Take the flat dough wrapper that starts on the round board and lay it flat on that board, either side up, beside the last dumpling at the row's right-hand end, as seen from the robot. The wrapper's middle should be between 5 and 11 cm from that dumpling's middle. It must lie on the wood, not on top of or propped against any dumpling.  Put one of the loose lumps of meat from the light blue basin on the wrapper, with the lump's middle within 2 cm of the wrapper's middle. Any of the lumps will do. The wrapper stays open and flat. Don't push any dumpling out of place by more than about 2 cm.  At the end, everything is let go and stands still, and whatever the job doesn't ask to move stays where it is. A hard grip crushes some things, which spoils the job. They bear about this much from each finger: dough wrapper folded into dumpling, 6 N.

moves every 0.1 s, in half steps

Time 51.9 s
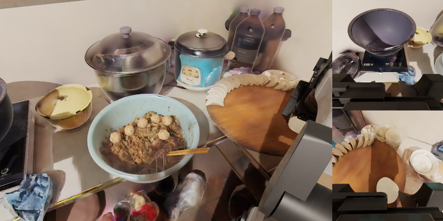C542 R592604350535580549579502439069 L373598296470568567590497543073

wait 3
R504500507
R508500514
R513500523
R520500534
R528498548
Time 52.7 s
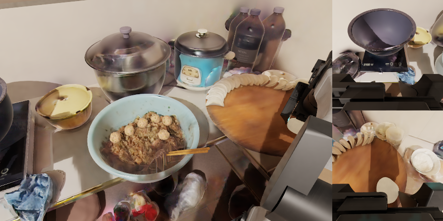C542 R592605351534581547580502440069 L373598296470568567590497543073

R535488559
R541480567507498496500
R547480572507498496500
R551482581509498495500
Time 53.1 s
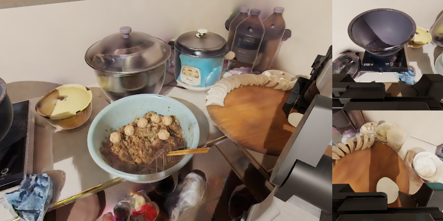C542 R596606359532583546580502440069 L373598296470568567590497543073

R552486585507498496500
R551486590507498494500
R552486592507496494500
R551486590507496496500
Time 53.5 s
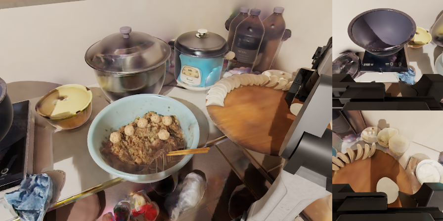C542 R602605369532582547581502441069 L373598296470568567590497543073

R553488587507498496500
R549494582505498496500
R546500577
R529502552
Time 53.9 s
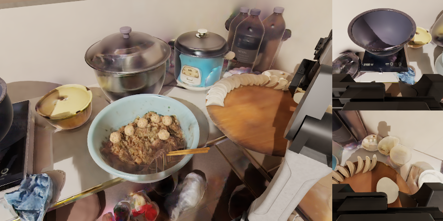C542 R610604382534580550581502442069 L373598296470568567590497543073

R524512543500496500500
R520516536
R520516534
R517524531
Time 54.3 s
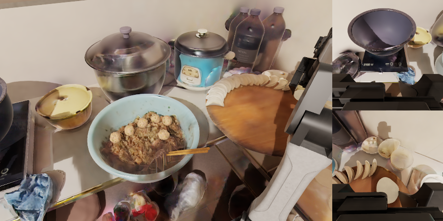C542 R613606386534580550581502442069 L373598296470568567590497543073

R513526523
R515524525
R515516525
R515516525
